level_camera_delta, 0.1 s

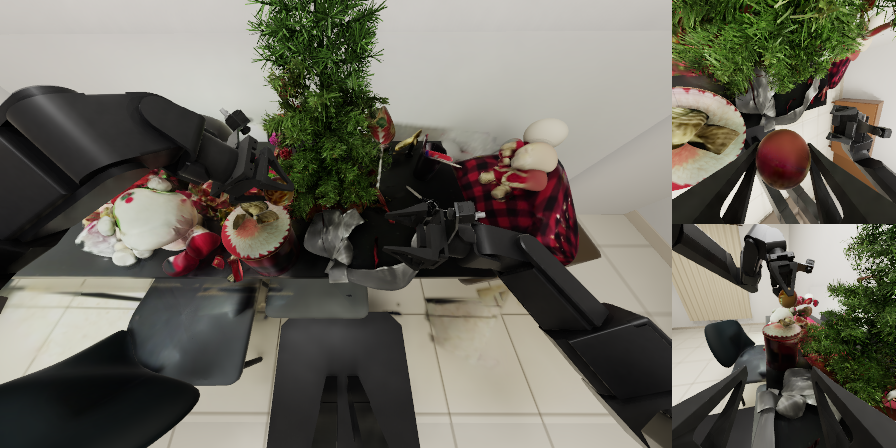R 105 330 168, -98 2 18, 18 1 98, 72. L -108 272 225, 59 79 15, 80 -59 -7, 53. Base. Camera 559, 0 87 49, 100 0 0

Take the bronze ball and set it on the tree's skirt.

R497498498500499501502 L517502491499502495495 B500500500
